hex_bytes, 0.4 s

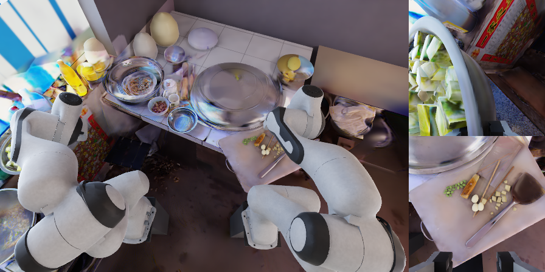R 370 827 474, -1 100 0, 100 1 -8, 38. L -606 805 413, -58 80 -16, 77 60 20, 12. Camera 1142, 2 88 48, 100 -2 0

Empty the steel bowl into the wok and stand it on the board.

8008008008008008007E041157098B7FB6A5659FFF
